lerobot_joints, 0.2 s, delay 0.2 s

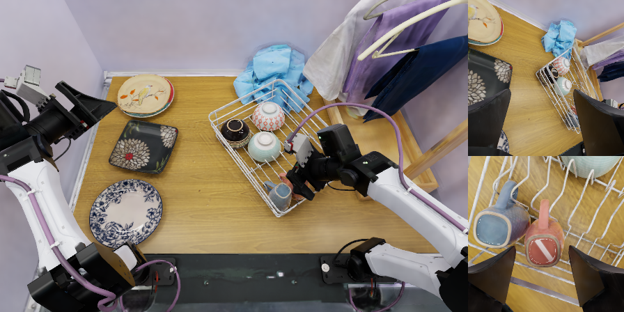R joints 27 66 46 -37 -16 -26, 228 -153 119, 36 49 -80, 84 -54 4, 70. L joints 36 66 68 -28 57 -23, 314 351 326, 88 -39 -26, -11 -72 69, 86. Camera -111 42 853, 49 -1 -87, -1 -100 0
{"right_j1.pos": 27.0, "right_j2.pos": 65.5, "right_j3.pos": 46.4, "right_j4.pos": -36.6, "right_j5.pos": -15.5, "right_j6.pos": -26.4, "right_grip.pos": 81, "left_j1.pos": 35.8, "left_j2.pos": 66.5, "left_j3.pos": 67.8, "left_j4.pos": -28.3, "left_j5.pos": 56.8, "left_j6.pos": -22.5, "left_grip.pos": 99}

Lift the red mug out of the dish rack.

{"right_j1.pos": 27.4, "right_j2.pos": 65.8, "right_j3.pos": 44.3, "right_j4.pos": -33.7, "right_j5.pos": -14.9, "right_j6.pos": -26.1, "right_grip.pos": 83, "left_j1.pos": 35.8, "left_j2.pos": 66.5, "left_j3.pos": 67.8, "left_j4.pos": -28.3, "left_j5.pos": 56.8, "left_j6.pos": -22.5, "left_grip.pos": 100}
